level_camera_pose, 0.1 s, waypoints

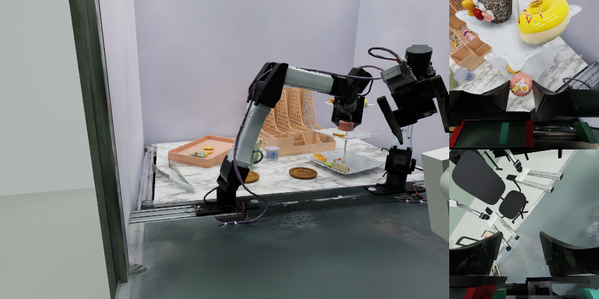R 449 181 699, -40 34 -85, -73 45 52, 88. L 464 270 1172, 36 47 80, 91 0 -41, 51. Camera 478, 0 30 95, 100 0 0
R612545425460534415427545552088 L616567543536547580591500459051

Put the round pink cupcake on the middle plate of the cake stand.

R612545425459534415428545553088 L618572545539546580590500457036
